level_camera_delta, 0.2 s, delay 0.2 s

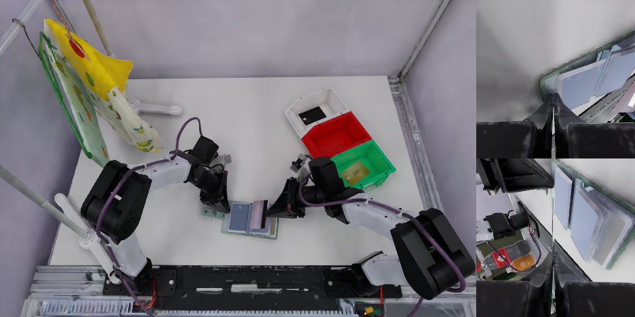R 62 894 314, -85 52 13, 51 86 -8, 0. L -64 957 350, 54 84 -10, 83 -54 -13, 0. Camera 972, -3 88 48, 100 3 0

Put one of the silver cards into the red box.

R521432526492517485499 L492470499500501494512
